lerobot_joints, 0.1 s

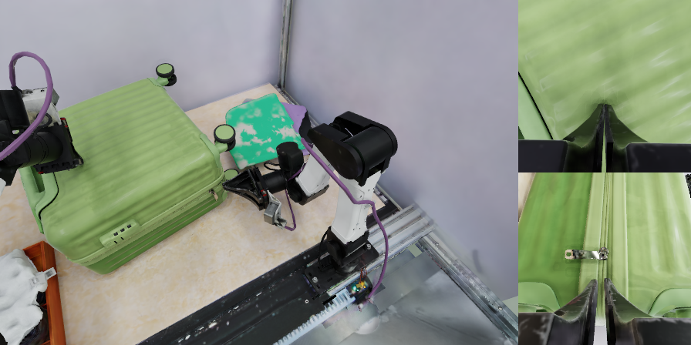R joints 3 100 20 62 -78 -108, 296 -130 122, 13 99 -6, 3 6 100, 8. L joints -17 97 99 -43 2 -2, 438 165 268, 69 -26 -67, -30 -95 5, 0. Camera -114 3 753, 52 -29 -80, -49 -87 0
{"right_j1.pos": 3.0, "right_j2.pos": 100.2, "right_j3.pos": 19.8, "right_j4.pos": 61.8, "right_j5.pos": -78.5, "right_j6.pos": -108.4, "right_grip.pos": 9, "left_j1.pos": -17.3, "left_j2.pos": 97.1, "left_j3.pos": 98.5, "left_j4.pos": -42.8, "left_j5.pos": 2.1, "left_j6.pos": -1.6, "left_grip.pos": 0}

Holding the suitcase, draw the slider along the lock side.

{"right_j1.pos": 3.0, "right_j2.pos": 100.2, "right_j3.pos": 19.8, "right_j4.pos": 61.8, "right_j5.pos": -78.5, "right_j6.pos": -108.4, "right_grip.pos": 8, "left_j1.pos": -16.4, "left_j2.pos": 99.4, "left_j3.pos": 97.4, "left_j4.pos": -38.4, "left_j5.pos": -0.6, "left_j6.pos": -0.1, "left_grip.pos": 0}
